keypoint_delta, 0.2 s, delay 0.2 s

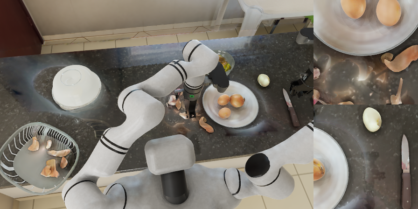R 488 720 478, 1 100 0, 100 -1 1, 20. L 118 810 451, 3 100 3, 18 3 -98, 12. Camera 883, 0 85 52, 100 0 0

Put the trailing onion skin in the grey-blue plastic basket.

R500500500496500500505500500 L443475483499500513503500490
